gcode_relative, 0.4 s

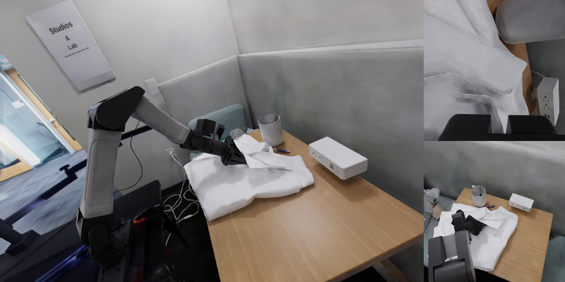R 462 126 62, 75 -19 -63, 54 -36 76, 0. Camera 307 -357 477, 12 87 -47, 87 -32 -37

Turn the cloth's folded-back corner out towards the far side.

G91 G1 X28.8 Y7.5 Z7.4 A0.7 B1.7 C-0.3 S0.0
